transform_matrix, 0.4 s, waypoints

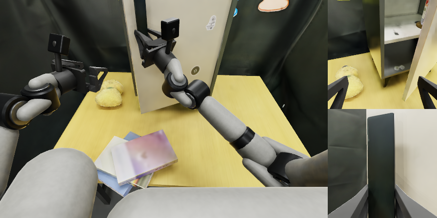R 552 125 497, 67 61 43, 68 -74 0, 29. L 502 281 409, 91 -36 -21, -37 -93 0, 89. Base. Camera 63 60 679, 70 0 -72, 0 -100 0
right matrix: -0.315 0.676 0.666 0.552 -0.289 -0.737 0.611 0.125 0.904 0.000 0.428 0.497; gripper: 0.029
left matrix: 0.198 -0.365 0.910 0.502 -0.082 -0.931 -0.356 0.281 0.977 -0.005 -0.214 0.409; gripper: 0.089
base: 0.000 0.000 0.000

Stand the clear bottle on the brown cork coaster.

right matrix: -0.371 0.483 0.793 0.621 -0.203 -0.875 0.439 0.152 0.906 0.002 0.423 0.497; gripper: 0.024
left matrix: 0.196 -0.361 0.912 0.502 -0.076 -0.933 -0.353 0.283 0.978 0.000 -0.210 0.409; gripper: 0.090
base: 0.000 0.000 -0.001
